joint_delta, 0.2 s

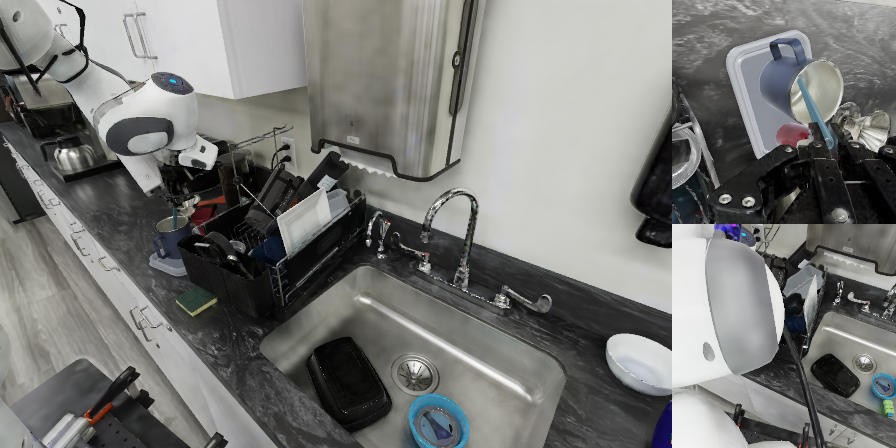R joints 27 6 -1 -130 46 146 -1, 507 309 365, 10 49 -87, 17 85 50, 11. Camera 71 -458 740, 73 46 -51, 52 -85 -3

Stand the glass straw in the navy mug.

R500496500497501498499542
